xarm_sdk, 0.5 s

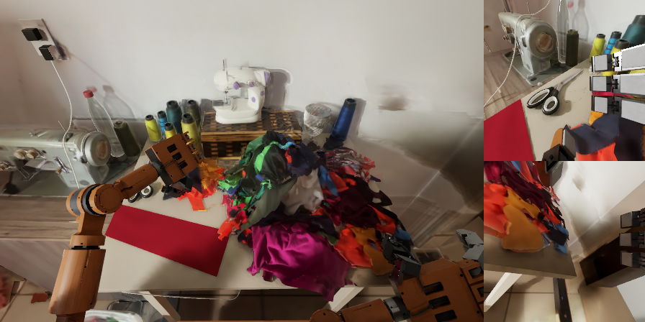R 350 -430 101, 77 1 -64, 31 87 38, 114, tips -129 -30 147, -227 -162 111, -203 -195 108, -175 -220 96. L 601 260 90, -2 75 -66, 95 21 21, 61, tips -134 56 132, -154 126 129, -129 153 128, -103 176 117. Base. Camera 83 0 679, 71 0 -70, 0 -100 -1
right.set_servo_cartesian([349.5, -429.6, 101.1, 149.0, 42.1, 138.6])
right.set_gripper_position(850)
right.move_thumb(-128.9, -29.8, 147.4)
right.move_index(-226.5, -162.4, 111.0)
right.move_middle(-203.5, -194.7, 108.1)
right.move_ring(-175.4, -220.5, 95.7)
left.set_servo_cartesian([601.3, 260.2, 89.8, 162.1, -46.4, 115.4])
left.set_gripper_position(426)
left.move_thumb(-133.5, 55.7, 131.8)
left.move_index(-154.4, 125.6, 128.9)
left.move_middle(-129.4, 152.8, 128.5)
left.move_ring(-103.0, 176.1, 116.9)
base.move(0.0, 0.0, 0.0)

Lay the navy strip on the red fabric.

right.set_servo_cartesian([349.7, -429.7, 101.1, 149.0, 42.1, 138.7])
right.move_index(-226.4, -162.3, 111.2)
right.move_middle(-202.7, -194.2, 108.7)
right.move_ring(-175.1, -220.2, 96.0)
left.set_servo_cartesian([580.0, 225.8, 53.6, 168.8, -14.0, 113.1])
left.set_gripper_position(422)
left.move_thumb(-133.5, 55.6, 131.9)
left.move_ring(-103.2, 176.4, 116.9)
base.move(-0.1, -0.1, 0.2)
